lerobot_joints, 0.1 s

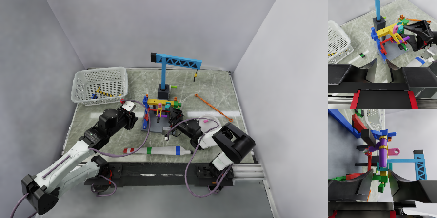R joints 39 91 17 68 -10 -83, 309 -59 138, 65 76 -10, 17 -1 99, 48. L joints -37 45 37 -15 -2 0, 240 134 205, 75 -53 -40, -57 -82 0, 30. Camera -150 -2 952, 50 -2 -86, 0 -100 2
{"right_j1.pos": 39.2, "right_j2.pos": 90.9, "right_j3.pos": 16.9, "right_j4.pos": 68.3, "right_j5.pos": -10.0, "right_j6.pos": -83.0, "right_grip.pos": 56, "left_j1.pos": -36.8, "left_j2.pos": 45.5, "left_j3.pos": 37.1, "left_j4.pos": -15.1, "left_j5.pos": -1.8, "left_j6.pos": -0.1, "left_grip.pos": 34}

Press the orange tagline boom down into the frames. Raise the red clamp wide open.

{"right_j1.pos": 37.3, "right_j2.pos": 82.7, "right_j3.pos": 10.9, "right_j4.pos": 65.0, "right_j5.pos": -12.0, "right_j6.pos": -81.5, "right_grip.pos": 56, "left_j1.pos": -44.5, "left_j2.pos": 46.2, "left_j3.pos": 30.6, "left_j4.pos": -3.3, "left_j5.pos": -17.4, "left_j6.pos": -5.7, "left_grip.pos": 34}
